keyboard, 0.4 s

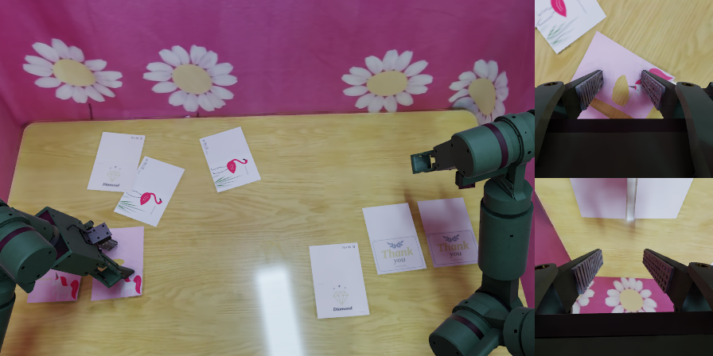R 310 816 450, -5 93 37, -99 0 -13, 61. L -283 915 299, 22 96 15, 58 0 -82, 59. Camera 929, 0 89 46, 100 0 0

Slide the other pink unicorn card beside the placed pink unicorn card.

R> x1 L> a4 r9
